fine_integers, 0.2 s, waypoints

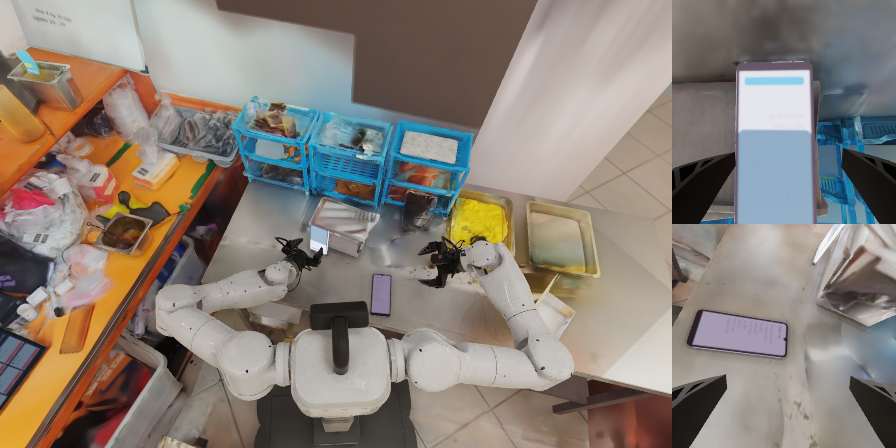R 358 -312 173, 26 60 -75, 96 -11 24, 89. L 506 80 97, 78 -43 -45, 48 88 -1, 89. Camera -191 24 1314, 54 -3 -84, -4 -100 1
35776,-31201,17305,-19470,-18871,-9385,8929,50605,8025,9741,5051,19935,-3193,8890

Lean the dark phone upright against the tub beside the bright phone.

35527,-29185,14982,-17205,-21323,-7922,8928,51259,14768,11271,7094,19989,-4060,8976
